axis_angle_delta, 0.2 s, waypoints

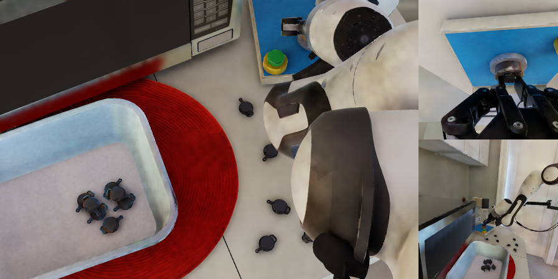R 764 -290 60, 62 -20 -76, 30 95 -1, 22. Camera 162 90 954, 45 -14 -88, -31 -95 0

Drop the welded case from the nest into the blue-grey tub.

position: -3.2 1.2 3.2; rotation: 0.44 0.85 -0.29 0.4; gripper: 1.3
